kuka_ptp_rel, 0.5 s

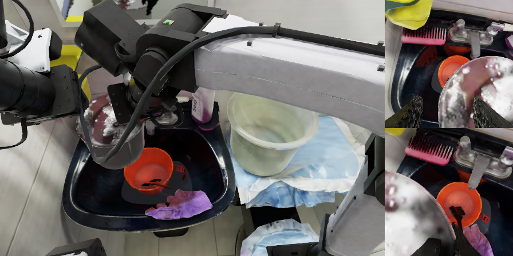R joints 59 102 98 -55 15 35, 266 133 325, 47 30 -83, 37 -92 -12, 9. L joints 8 58 74 -71 9 -3, 240 235 376, 57 -8 -82, 7 -99 15, 45. Camera -52 52 667, 61 -6 -79, -8 -100 1

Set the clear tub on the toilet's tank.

R: PTP_REL {A1 -5.87, A2 -10.58, A3 -12.45, A4 1.07, A5 -1.69, A6 -1.49}
R: GRIP(0.0)
L: PTP_REL {A1 -0.01, A2 -3.52, A3 -9.61, A4 10.06, A5 -0.41, A6 -14.21}
L: GRIP(47.7)
